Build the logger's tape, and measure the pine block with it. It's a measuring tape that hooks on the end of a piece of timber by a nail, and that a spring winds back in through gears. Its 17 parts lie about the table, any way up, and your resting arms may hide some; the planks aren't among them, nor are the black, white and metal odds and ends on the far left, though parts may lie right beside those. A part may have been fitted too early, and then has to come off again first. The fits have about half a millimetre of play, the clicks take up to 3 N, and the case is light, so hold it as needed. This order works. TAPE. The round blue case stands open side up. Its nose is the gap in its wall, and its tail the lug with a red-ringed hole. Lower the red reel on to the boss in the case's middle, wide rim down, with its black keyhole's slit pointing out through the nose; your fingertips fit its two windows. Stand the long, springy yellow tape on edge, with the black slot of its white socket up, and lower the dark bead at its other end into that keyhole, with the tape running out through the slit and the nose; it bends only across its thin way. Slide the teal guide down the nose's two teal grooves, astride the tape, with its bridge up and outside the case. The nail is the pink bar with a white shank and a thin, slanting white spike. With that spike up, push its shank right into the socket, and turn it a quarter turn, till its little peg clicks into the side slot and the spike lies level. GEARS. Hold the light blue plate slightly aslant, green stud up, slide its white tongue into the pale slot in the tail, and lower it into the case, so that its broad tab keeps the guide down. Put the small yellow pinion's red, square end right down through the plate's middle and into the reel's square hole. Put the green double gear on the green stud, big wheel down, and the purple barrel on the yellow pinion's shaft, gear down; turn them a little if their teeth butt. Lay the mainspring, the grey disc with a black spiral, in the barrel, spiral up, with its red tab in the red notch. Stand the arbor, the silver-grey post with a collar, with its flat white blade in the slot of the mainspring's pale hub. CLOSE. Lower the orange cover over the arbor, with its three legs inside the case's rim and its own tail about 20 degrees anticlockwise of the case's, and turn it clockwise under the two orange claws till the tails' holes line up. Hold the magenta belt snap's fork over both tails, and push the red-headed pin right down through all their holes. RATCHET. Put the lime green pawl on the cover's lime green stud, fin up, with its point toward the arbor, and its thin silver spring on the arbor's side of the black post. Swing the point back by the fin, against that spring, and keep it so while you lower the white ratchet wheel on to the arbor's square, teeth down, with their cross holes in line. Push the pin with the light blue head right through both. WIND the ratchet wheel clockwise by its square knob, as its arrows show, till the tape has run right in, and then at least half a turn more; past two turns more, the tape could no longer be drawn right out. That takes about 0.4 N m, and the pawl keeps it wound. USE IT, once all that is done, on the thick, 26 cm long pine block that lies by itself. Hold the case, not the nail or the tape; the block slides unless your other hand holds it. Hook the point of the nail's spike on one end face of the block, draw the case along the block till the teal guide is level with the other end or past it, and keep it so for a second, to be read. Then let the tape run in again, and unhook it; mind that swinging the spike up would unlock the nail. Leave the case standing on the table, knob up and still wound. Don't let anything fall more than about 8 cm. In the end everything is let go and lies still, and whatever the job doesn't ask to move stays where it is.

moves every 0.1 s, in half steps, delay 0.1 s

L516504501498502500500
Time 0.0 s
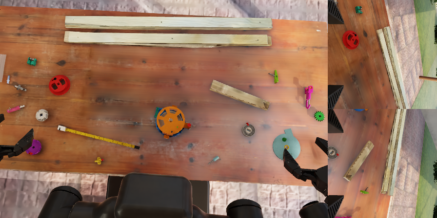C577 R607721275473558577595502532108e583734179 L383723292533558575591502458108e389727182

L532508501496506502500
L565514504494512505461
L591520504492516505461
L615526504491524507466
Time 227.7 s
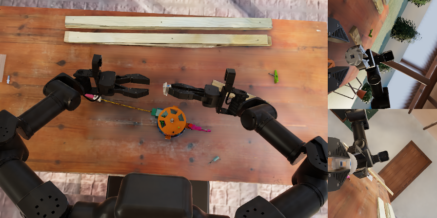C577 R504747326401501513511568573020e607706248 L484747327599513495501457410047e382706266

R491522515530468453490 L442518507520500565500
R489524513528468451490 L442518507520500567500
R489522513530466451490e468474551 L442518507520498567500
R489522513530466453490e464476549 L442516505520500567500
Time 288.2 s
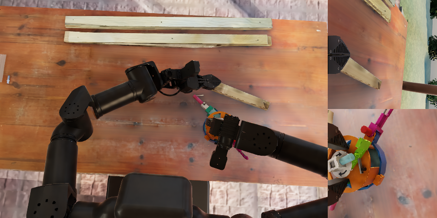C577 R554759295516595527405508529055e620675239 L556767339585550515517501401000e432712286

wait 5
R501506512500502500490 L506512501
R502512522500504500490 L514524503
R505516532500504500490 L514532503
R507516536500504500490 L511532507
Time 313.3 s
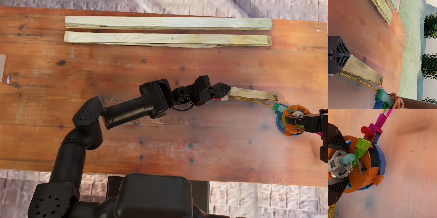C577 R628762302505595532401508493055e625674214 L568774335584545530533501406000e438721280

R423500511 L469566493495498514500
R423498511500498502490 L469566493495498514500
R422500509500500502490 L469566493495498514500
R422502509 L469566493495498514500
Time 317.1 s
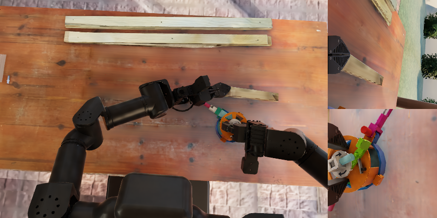C577 R568764295502594535400500506055e625677219 L568774335584544530533501406000e438721280

L469566491495498514500
R500502500 L473554492495498514500
L479540494493500515500
R500502500500500500514 L486524495493500515500
R500502500500500500512 L492510499495500512500
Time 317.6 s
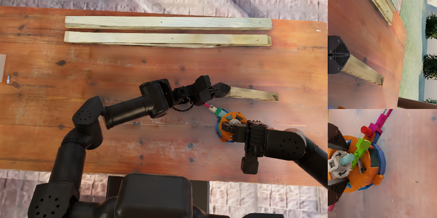C577 R568764295502594535400500506056e625677218 L568774335583547530534501406000e438720281

R500486496500500500510 L492482499497500508500
R501470492 L492456499
R503452492 L469438495500500502540
R503444492 L451430488500502502540
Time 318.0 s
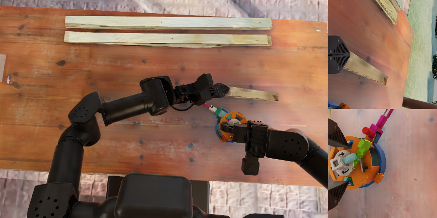C577 R567760293501594535400499506066e625676218 L565771333580553528533500406004e434716283

R511444509494516501500 L416450479501504506532
R518448525486534501500 L399458469501504508514
R522470546482550506500 L386470464499504510500
R525492556479560510500 L390466459499506508500
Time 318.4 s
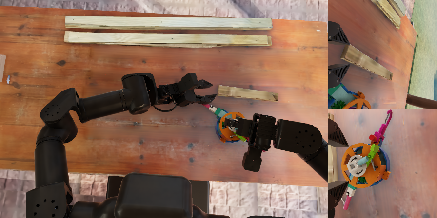C577 R570750296505596527403499523066e625675220 L546764328577558526532501405039e416710284

R529504556475562512500 L388466464499506508500
R527506556477562514500 L388466462499506508500
R527510556479564516500 L386468462499506508500
R527514554479564518500 L388470462499506508500
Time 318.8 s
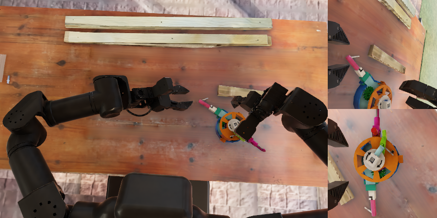C577 R575751307503600507424498565066e623678231 L521759320574564522528501404039e395702278

R529520554482562520500 L386472464499506510500
R527524554484562521500e488528527 L388472462499506510500
R527530554488564525500e488530521 L386472464499504510500
R524540550488564527500 L386474464499504510500
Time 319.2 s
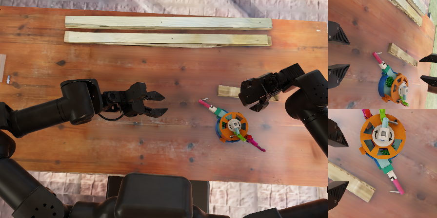C577 R580754319488599498462498592066e620682238 L497755311569570517524500403039e377693266

R528550546490560525500 L399476469501504510500
R524556544494554523500 L411478474501504508500
R519548528495538514500 L440482481
R512534517497524510500 L463488489500500502500
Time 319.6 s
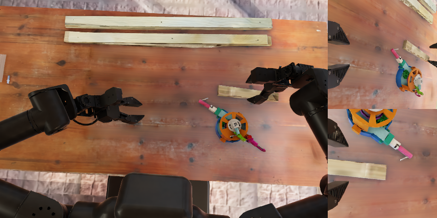C577 R585764329470595502503499600066e618686241 L476751305565575514521500402039e366686252

R505516508501512506500 L485492493
R506506499 L496494500
L502494502
L502494502
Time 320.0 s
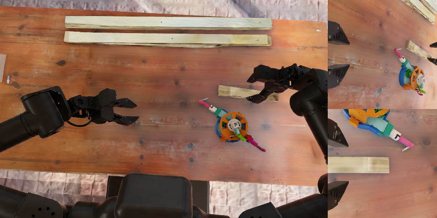C577 R586767331467594504511499599066e618688241 L473751303564575514520500402039e364685248

L502494502
L502496502
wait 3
R500514500498500500495
R500528502498500500495
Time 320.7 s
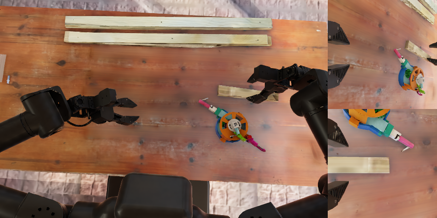C577 R586767331467594504511500599066e618688241 L473750304564575514520501402039e364684248

R498544502500502500500
R498556500
R500548496
R500538498
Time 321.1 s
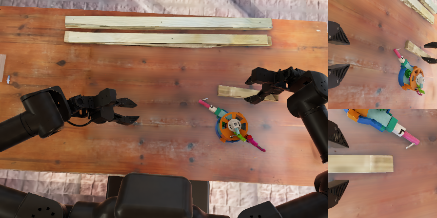C577 R586775331466594505512500599062e617690242 L473750304565575514520501402039e364684249

R500522500
R498514498
R500508500500500500460
R500506500500500500460
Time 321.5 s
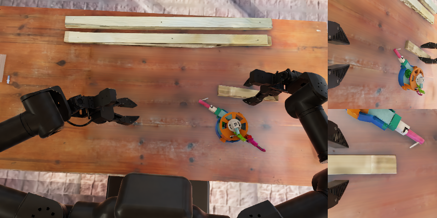C577 R586778331466594504512500599057e616692243 L473750304565575514520501402039e364684249

R500504500500500498460
R498504500500500498462
R498504500500500500461
R500502498500500500461
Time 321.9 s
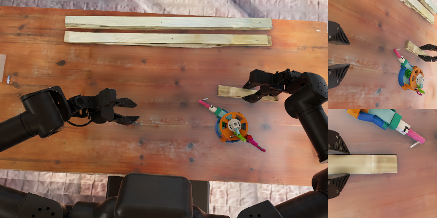C577 R586779331467594504512500599039e616692243 L473750304565575514520501402039e364684249

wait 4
R494494499498504500490
R488486497498510500490
R476488498500520500490
R468490501502526500490
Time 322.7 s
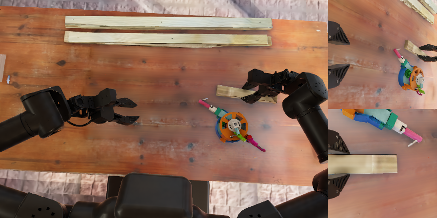C577 R585778331467594505519501598039e616691243 L473750304565575514520501402039e364684249

R462492499502526500490
R464496497500526500490
R478502498500514502490
R490506501
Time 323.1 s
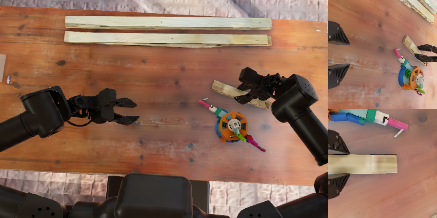C577 R578778330469594512537500593039e617691241 L473750304565575514520501402039e364684249

R498504502
hold
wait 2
R500502500500502500519
R500502500500502500519
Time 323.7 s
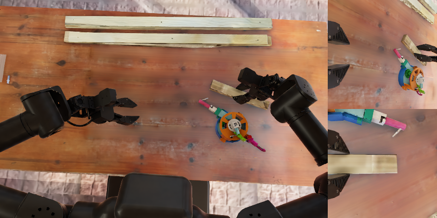C577 R578779331469594513537500593039e617691241 L473750304565575514520501402039e364684249

R500502498500500500517
R500498500500500500507
hold
hold
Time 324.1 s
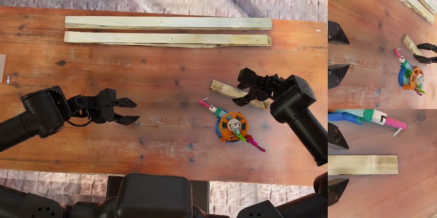C577 R578779330469594512537500593056e617691241 L473750304565575514520501402039e364684249

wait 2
R502480500
R506464497
R514434499
R518414494
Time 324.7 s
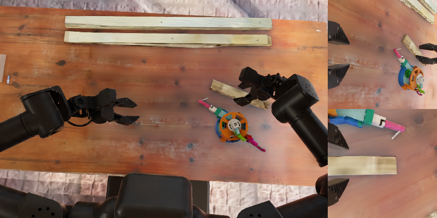C577 R578775329469594511537501593056e618689240 L473750304565575514520501402039e364684249

R519398492
R521396484
R523396482
R525398482
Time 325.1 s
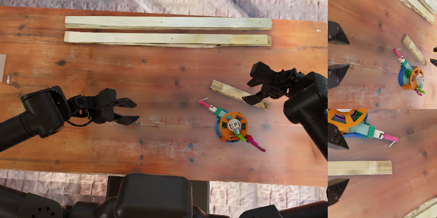C577 R582755326469594511537501593056e621682235 L473750304565575514520501402039e364684249

R517424488
R514450495
R506478495
R504490502
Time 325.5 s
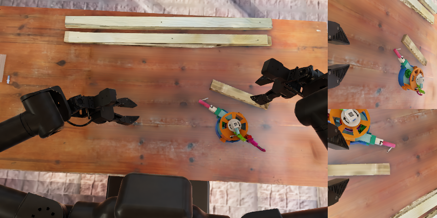C577 R585742323469594512537501593056e623678231 L473750304565575514520501402039e364684249

hold
hold
hold
hold
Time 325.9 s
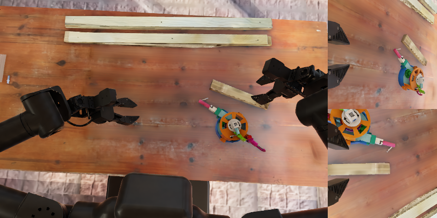C577 R585742323469594512537500593056e623678231 L473750304565575514520501402039e364684249

hold
hold
hold
hold
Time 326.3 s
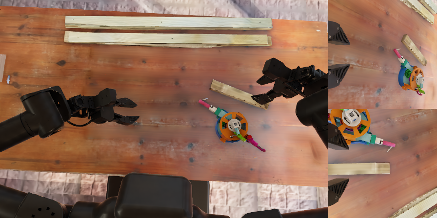C577 R585741323469594512537500593056e623678231 L473750304565575514520501402039e364684249

hold
hold
hold
hold
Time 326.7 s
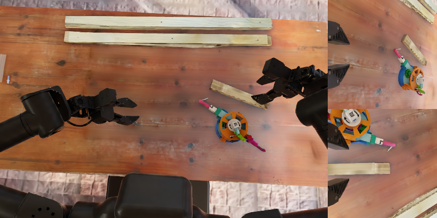C577 R585741323469594512538500593056e623678231 L473750304565575514520501402039e364684249

done
